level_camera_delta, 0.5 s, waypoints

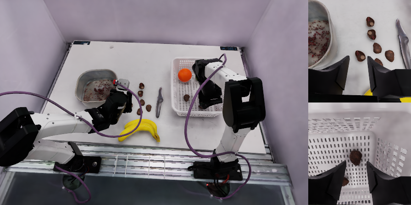R 246 763 461, 41 91 -6, -10 -2 -99, 46. L -143 727 460, 16 42 89, 98 1 -19, 43. Camera 821, -1 85 52, 100 1 0

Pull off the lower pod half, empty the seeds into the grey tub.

R503517502501502500493 L500500500500500500501
